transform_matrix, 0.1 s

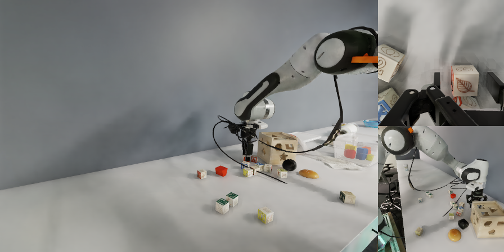R 624 -262 22, 1 0 -100, 69 -72 1, 62. Camera 142 590 372, 73 -66 -19, -67 -74 1
matrix: 0.723 0.690 0.006 0.624 0.691 -0.723 -0.003 -0.262 0.003 0.006 -1.000 0.022; gripper: 0.062

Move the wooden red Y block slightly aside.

matrix: 0.725 0.689 0.003 0.624 0.689 -0.725 -0.002 -0.262 0.001 0.004 -1.000 0.021; gripper: 0.058
